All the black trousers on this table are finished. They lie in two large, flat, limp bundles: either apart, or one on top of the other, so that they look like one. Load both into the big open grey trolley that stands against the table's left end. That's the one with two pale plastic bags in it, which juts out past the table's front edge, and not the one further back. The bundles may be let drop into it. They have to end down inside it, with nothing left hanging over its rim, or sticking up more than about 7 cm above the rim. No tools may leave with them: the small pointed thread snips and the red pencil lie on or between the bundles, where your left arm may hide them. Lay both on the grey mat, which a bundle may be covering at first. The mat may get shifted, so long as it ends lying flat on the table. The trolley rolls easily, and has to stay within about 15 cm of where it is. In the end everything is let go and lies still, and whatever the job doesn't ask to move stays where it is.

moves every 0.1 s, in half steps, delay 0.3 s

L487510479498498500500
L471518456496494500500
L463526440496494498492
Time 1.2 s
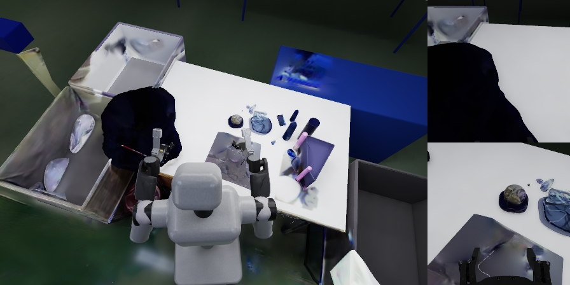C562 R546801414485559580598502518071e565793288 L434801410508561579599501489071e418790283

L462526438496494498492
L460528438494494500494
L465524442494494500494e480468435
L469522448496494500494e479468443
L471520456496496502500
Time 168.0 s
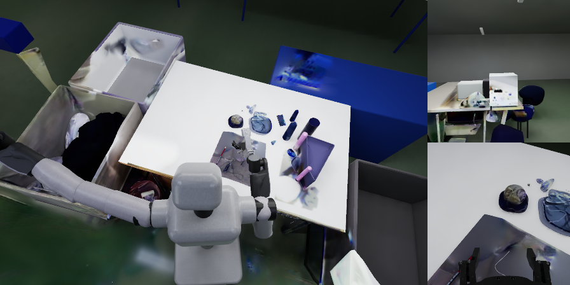C562 R546801414485559580598502518071e565793288 L243684374407497536536499593038e372714315

hold
hold
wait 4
L494526500
L490552499500498500490
L486572495
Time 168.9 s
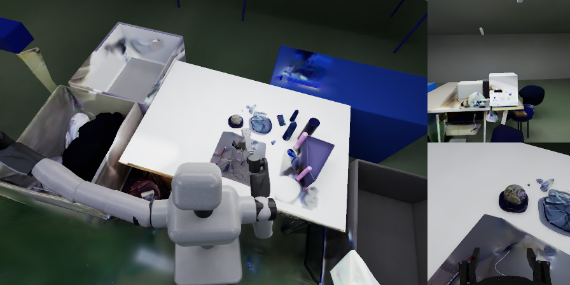C562 R546801414485559580598502518071e565793288 L243684374407497536536499593038e372714315

L484576495
L488554497
L485576491494496494490
L483584485496494494490
L489560491
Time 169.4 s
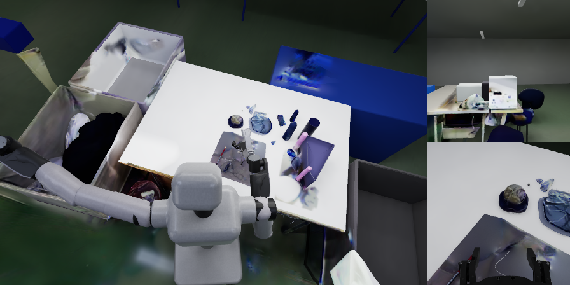C562 R546801414485559580598502518071e565793288 L242693375407494537537498593038e371719313

L494554496
L494562494
L491578490
L493580486
L495580484496496498490
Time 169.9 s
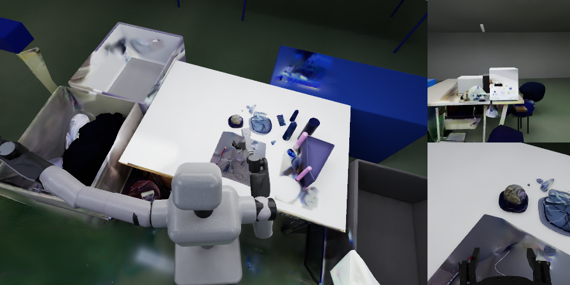C562 R546801414485559580598502518071e565793288 L240709375407498536536498593038e371724312

L497580486496496498490
L495548484
L497548484
L497558480
L501576484498496498490
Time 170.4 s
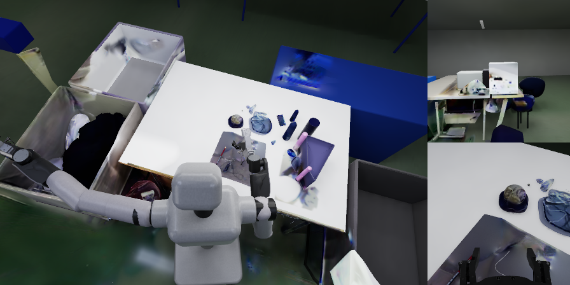C562 R546801414485559580598502518071e565793288 L241727376407499536536499593038e371731311

L499550484
L501546484496496500490
L505550488496498502490
L512570491494498500490
L503544488
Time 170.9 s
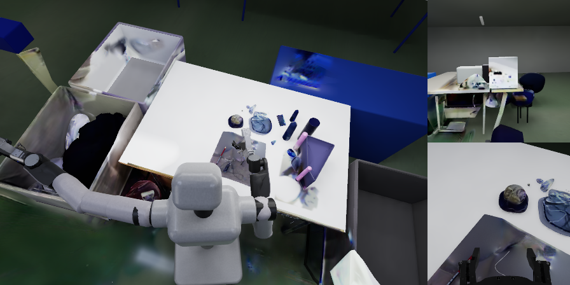C562 R546801414485559580598502518071e565793288 L243741377407500536536499593038e372736310

L510536495492496502490e506522496
L518536501490496505490
L527554511490498503490
L514534505492498502490
L516538507486498501490
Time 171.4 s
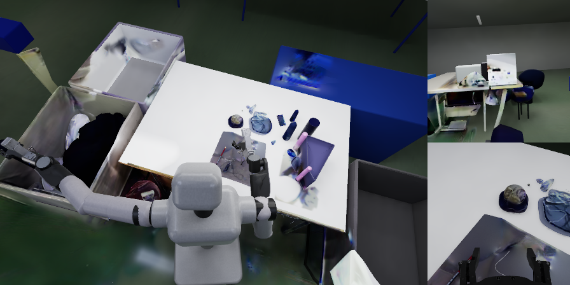C562 R546801414485559580598502518071e565793288 L247754380407501536536504593038e373741310

L523542513482496503490
L533544524480498505490
L521536513488498501490
L523536517488500501490
L525534517484496505490
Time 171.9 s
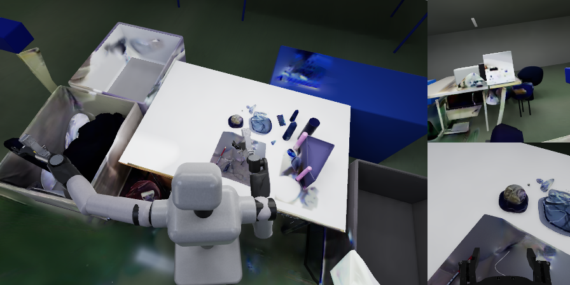C562 R546801414485559580598502518071e565793288 L255761387407500537536513592038e374745311

L536542528480498507490
L521526513488498503490
L519520509490498505490
L527524515486498507490
L538538526484500507490
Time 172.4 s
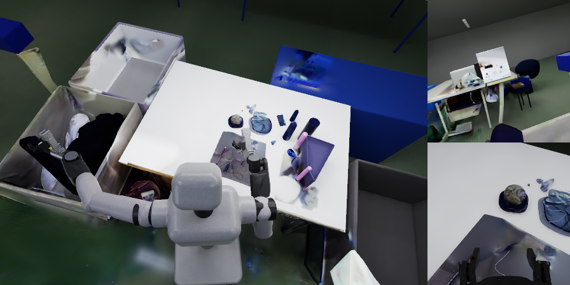C562 R546801414485559580598502518071e565793288 L265771396408502538538524589038e377749314

L521522515490498505490
L521520511490498505490
L527522511486496507490
L539534522484500507490
L525524513490500503490
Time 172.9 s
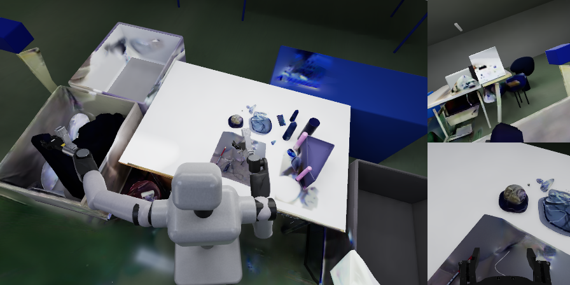C562 R546801414485559580598502518071e565793288 L274778404409502540539533586038e379752317

L523518511492498504490
L531522514488498507490
L543534524486500507490
L523520511492500504490
L523518511492498506490
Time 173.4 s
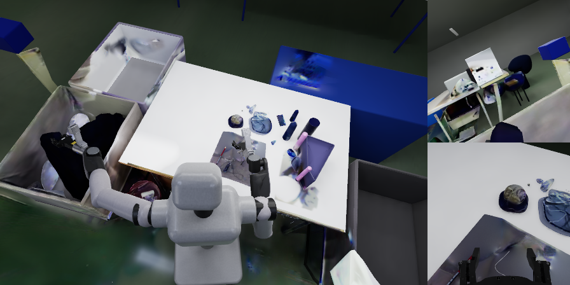C562 R546801414485559580598502518071e565793288 L284784410409502542539542582038e382755320

L529520514488498509490
L543530524486500507490
L523518509490500505490
L521518509490498507490e521516513
L529522514488498509490e531520522
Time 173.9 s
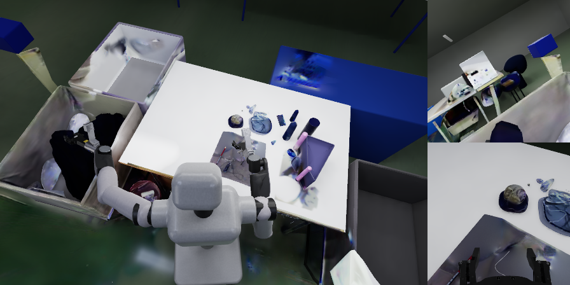C562 R546801414485559580598502518071e565793288 L295791418411501545539549577038e387758324

L541536520488498507490
L535530516488498507490
L531524514488500507490
L514510503492498506514
L500496492496496504500
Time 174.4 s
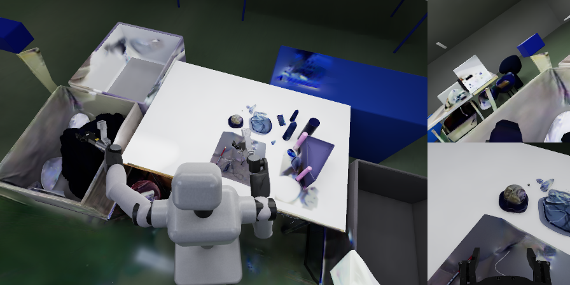C562 R546801414485559580598502518071e565793288 L306798426412501547540557572038e393762329

L491488486496494504532
L495494486496496502522
L511492485494496500513
L527482486494496500500
L541464488498496494500
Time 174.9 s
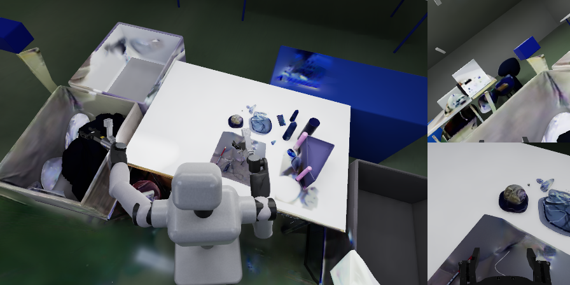C562 R546801414485559580598502518071e565793288 L312797430413500549539559571063e395763331

L547456481499496486500
L529452472505496476500
L510460463506496470500
L498460458506496468500
L498462460506496468500
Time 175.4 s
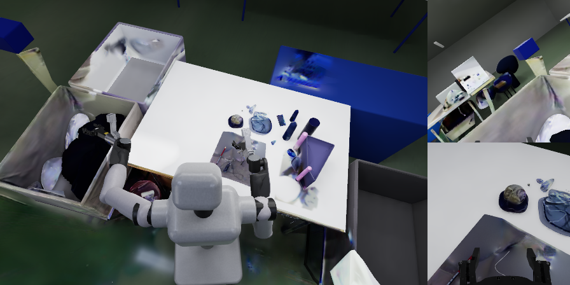C562 R546801414485559580598502518071e565793288 L323786429412506548543554572070e387761322

L498462460508496467500
L500462462508496467500
L498462462506496468500e486490467
L498462462506496466500e490494472
L498466460506494466500
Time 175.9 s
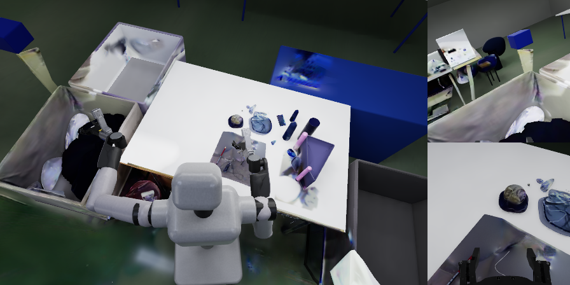C562 R546801414485559580598502518071e565793288 L327774422417528549556530578070e379755312

L498462462506494468500
L496470468505496474500
L492478472503498480500
L491498480497498488500
L489508485496498498500
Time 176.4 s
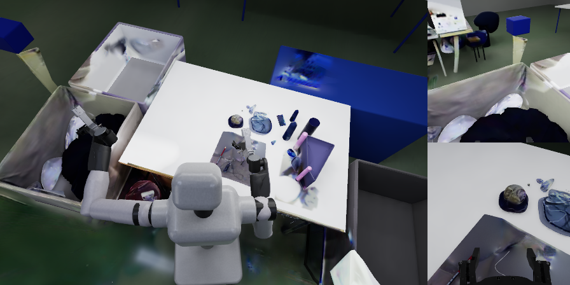C562 R546801414485559580598502518071e565793288 L329762416428547551560503580070e376752306

L491516490494498500500
L491516490494498500500
L492516492494498498500
L489518491494498498500
L492512494
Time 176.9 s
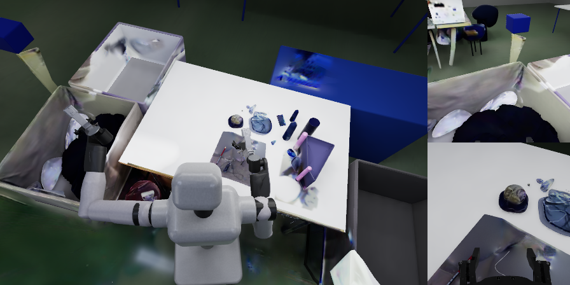C562 R546801414485559580598502518071e565793288 L330759414431550552559497580070e375750304

L496508496
L498504498
hold
hold
hold
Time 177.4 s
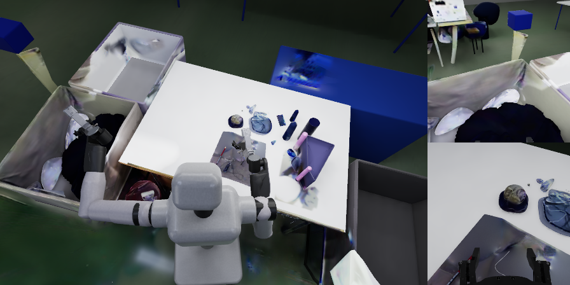C562 R546801414485559580598502518071e565793288 L329760413431552551559499581070e375750304

hold
hold
hold
hold
hold
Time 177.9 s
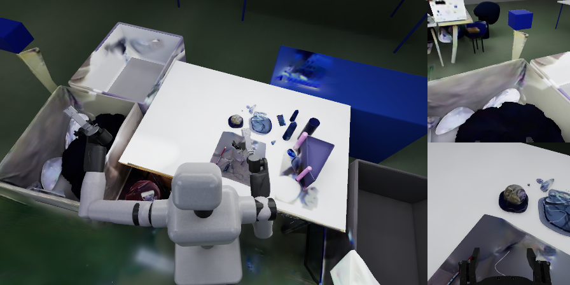C562 R546801414485559580598502518071e565793288 L328761413431552550559499581070e375750304

hold
hold
hold
hold
hold
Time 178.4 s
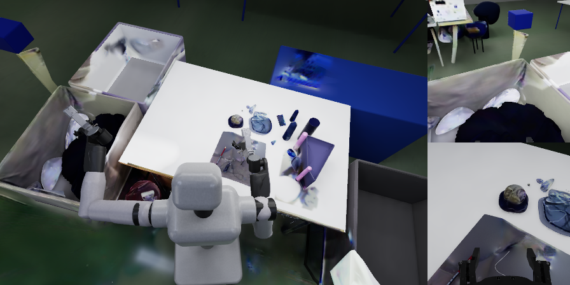C562 R546801414485559580598502518071e565793288 L328761413431552550559499581070e375750304

hold
hold
hold
hold
hold
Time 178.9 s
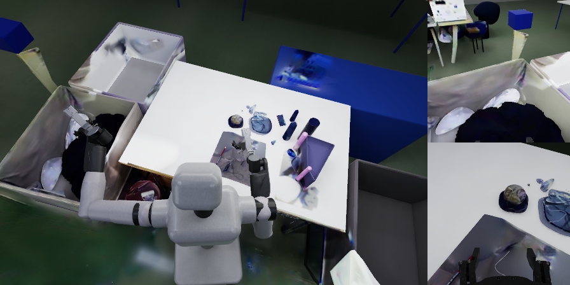C562 R546801414485559580598502518071e565793288 L328761413431552550559499581070e375750304

done
